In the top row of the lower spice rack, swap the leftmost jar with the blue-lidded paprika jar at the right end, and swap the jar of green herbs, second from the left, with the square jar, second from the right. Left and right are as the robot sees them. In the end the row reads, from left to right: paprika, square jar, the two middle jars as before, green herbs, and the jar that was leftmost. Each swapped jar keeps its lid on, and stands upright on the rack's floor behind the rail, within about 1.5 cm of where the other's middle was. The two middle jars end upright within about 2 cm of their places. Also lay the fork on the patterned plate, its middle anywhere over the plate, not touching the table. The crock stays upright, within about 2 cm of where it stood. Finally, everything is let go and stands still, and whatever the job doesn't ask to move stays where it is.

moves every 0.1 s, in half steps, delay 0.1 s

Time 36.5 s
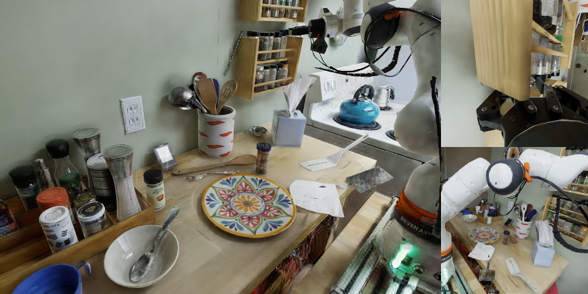C527 R565507542401515502498499400043e620494423

R499500498500498500460
R499500498500498500460
R499500498500498500460
hold
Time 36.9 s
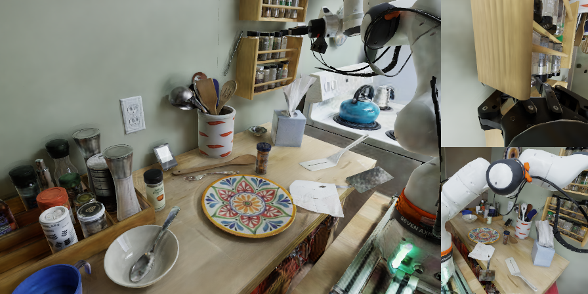C527 R565507542401515502498500400043e620494422

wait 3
R506494500504498505490
R513490499507498508490
R521486498514498514490
R526484494516500517490
R530484490517500521490
R530482488519500525490
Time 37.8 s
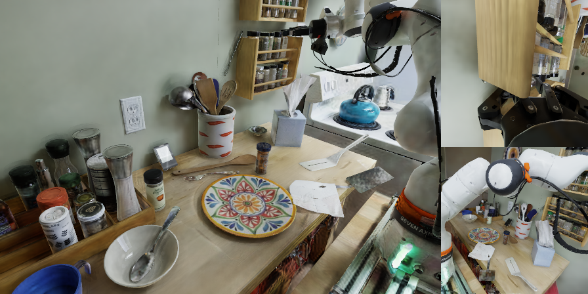C527 R567507542401513501499505400043e620494422

R530482483519502525490
R528480480519502525490
R526480479519502525490
R525480477517504526490
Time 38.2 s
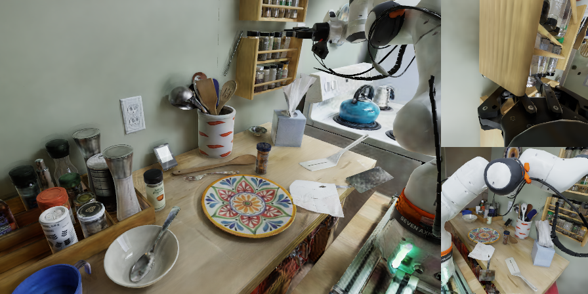C527 R570506540400504501500515401043e622494422

R524480479517504526490
R524478479517504526490
R524478479517504526490
R523476482519504525490
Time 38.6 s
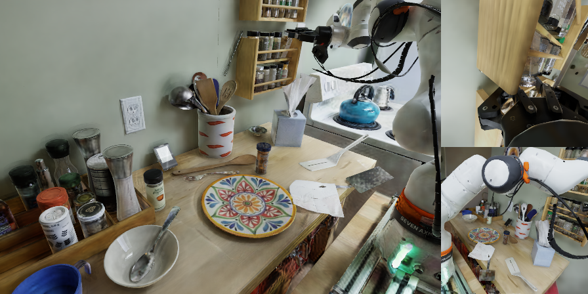C527 R572506538400495501498523403043e623492421

R524476484520504527490
R526474483520504527490
R527474482518504527490
R528474484517504526490
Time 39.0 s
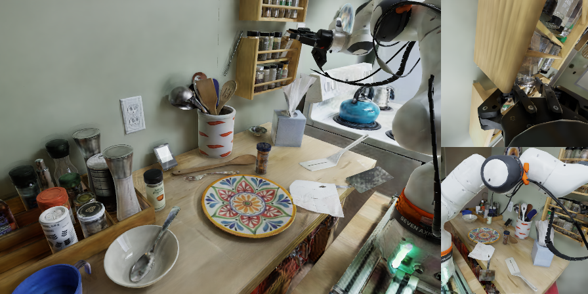C527 R573506535401487499496532405043e624492420

R530472483517504526490
R531470485519504525490
R534464484515504522490
R536460483512504519490
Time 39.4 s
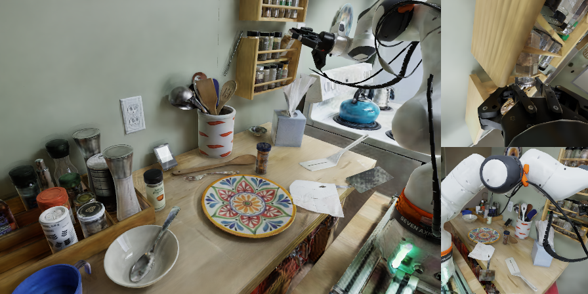C527 R575505533402478497494539408043e625492420

R536454483509504516490
R536450481505504513490
R537448479502506510490
R536446477501506508490
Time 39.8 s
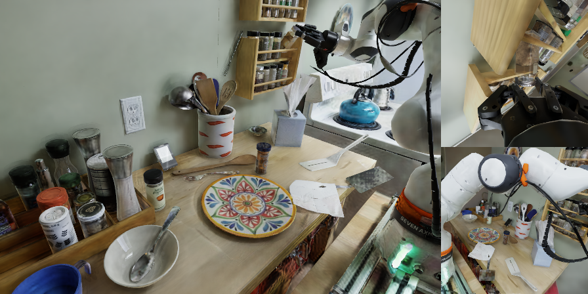C527 R578502530403474496492543410043e627491419

R534454477499506507490
R532464478495506504490
R531474481494504502490
R529482482494504502490
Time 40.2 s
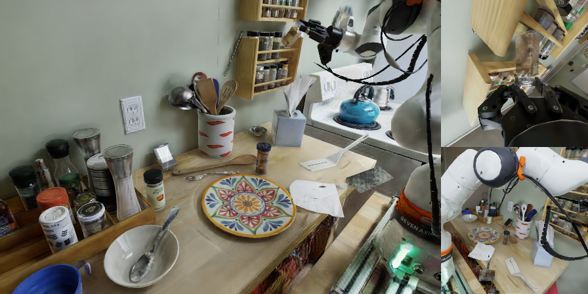C527 R580497528404474497491543410043e627488417

R524486486494502502490
R521488489
R519488492
R519488492
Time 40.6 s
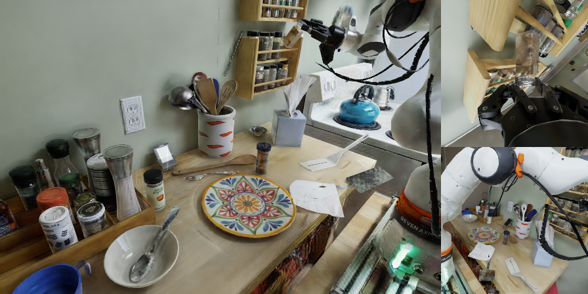C527 R582497527404473497491542410043e628486416

R517488493
R517488495
R512490497
R506492500
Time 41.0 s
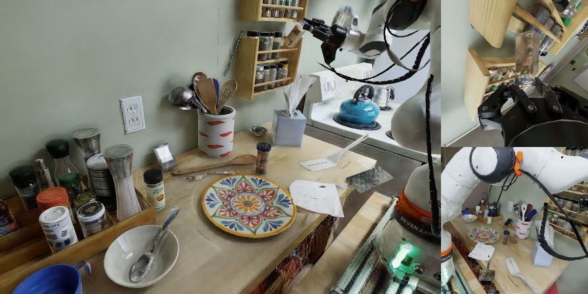C527 R583496526404473498490541409043e628485415

hold
hold
R497500503
R497500503
